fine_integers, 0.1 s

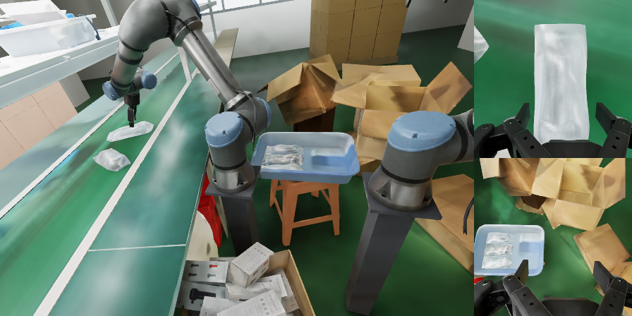R 371 -306 435, 50 2 -87, 1 -100 -1, 87. L 314 908 58, -18 29 -94, 86 51 -1, 88. Camera -568 -6 543, 75 30 -58, 27 -95 -14
37087,-30622,43473,-30235,-176,-8042,8737,31436,90773,5812,-13962,-24545,-2388,8753

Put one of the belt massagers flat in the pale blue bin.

37089,-30627,43474,-30236,-176,-8044,8743,31130,91309,4201,-13964,-24542,-2390,8756
